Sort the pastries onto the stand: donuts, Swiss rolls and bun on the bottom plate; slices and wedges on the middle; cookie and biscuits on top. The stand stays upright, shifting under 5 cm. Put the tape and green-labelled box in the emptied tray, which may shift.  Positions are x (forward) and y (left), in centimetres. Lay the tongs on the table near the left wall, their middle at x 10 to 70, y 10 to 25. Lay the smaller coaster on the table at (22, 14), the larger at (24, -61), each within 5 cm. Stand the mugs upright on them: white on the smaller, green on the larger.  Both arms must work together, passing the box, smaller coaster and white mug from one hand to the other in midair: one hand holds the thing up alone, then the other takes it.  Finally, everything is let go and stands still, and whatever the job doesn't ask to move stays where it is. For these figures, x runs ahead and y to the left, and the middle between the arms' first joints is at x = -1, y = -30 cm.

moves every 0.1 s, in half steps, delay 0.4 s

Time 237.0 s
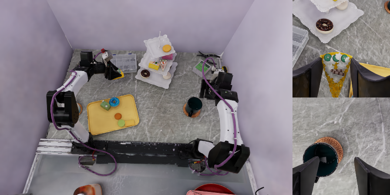C562 R586699362505576564600502491063 L466695399591526531536484408044

L557462583525494491490
L548470571521494491490
L552472567521494489490
L556470563519492489490
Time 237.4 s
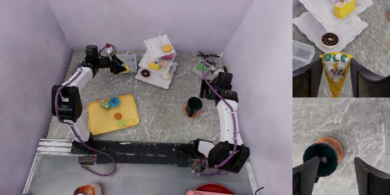C562 R586699362505576564600502491063 L473691407593521532534488407044

L568464570523494487490
L582472565521494489490
L586486561518494491490
L579498555512492493490
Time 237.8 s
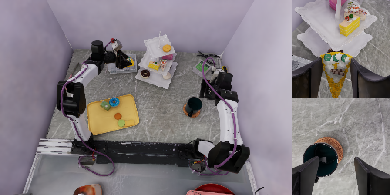C562 R586699362505576564600502491063 L481688415594514532533492406044

L573504554510490495490
L567504550510490495490
L559502549512490497490
L542500542512490497490
